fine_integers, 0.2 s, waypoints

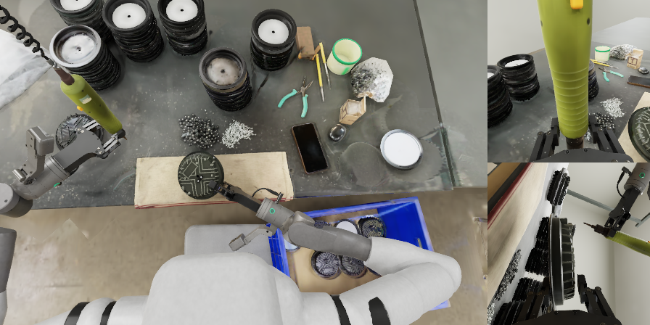R 293 31 99, 50 87 -6, -30 24 92, 34. L 407 268 228, 69 -71 -14, -71 -70 0, 38. Camera 148 -7 856, 26 -5 -96, -2 -100 5
29276,3061,9866,1232,19281,16285,3416,40697,26839,22791,18907,-7922,16441,3832

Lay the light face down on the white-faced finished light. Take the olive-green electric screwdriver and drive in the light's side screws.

30754,-9373,9778,5687,18147,17229,1701,39779,27871,23101,18826,-8023,16403,7155
